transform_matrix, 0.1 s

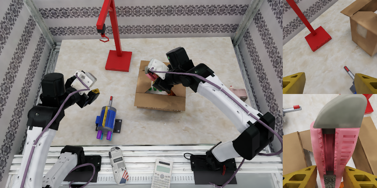R 303 -52 242, 40 53 -75, 89 -43 17, 29. L 247 217 290, 74 -41 -53, -62 -73 -30, 56. Camera -169 3 956, 49 2 -87, 0 -100 -2
right matrix: 0.227 0.887 0.402 0.303 0.732 -0.427 0.530 -0.052 0.642 0.174 -0.747 0.242; gripper: 0.029
left matrix: 0.259 -0.618 0.742 0.247 -0.546 -0.728 -0.415 0.217 0.796 -0.298 -0.526 0.290; gripper: 0.056

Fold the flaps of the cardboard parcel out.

right matrix: 0.160 0.891 0.425 0.302 0.705 -0.404 0.583 -0.055 0.691 0.206 -0.693 0.249; gripper: 0.000
left matrix: 0.253 -0.623 0.740 0.247 -0.547 -0.723 -0.422 0.215 0.798 -0.298 -0.524 0.290; gripper: 0.057
